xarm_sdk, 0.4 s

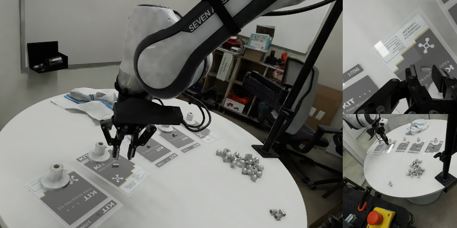R 678 85 52, -1 1 -100, 58 82 0, 29. Camera 380 460 403, 43 -81 -41, -80 -55 25
arm.set_servo_cartesian([677.5, 84.5, 52.4, 179.8, -0.7, 144.9])
arm.set_gripper_position(286)

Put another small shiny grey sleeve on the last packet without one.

arm.set_servo_cartesian([567.6, 22.5, 76.1, 180.0, 0.0, 113.6])
arm.set_gripper_position(288)
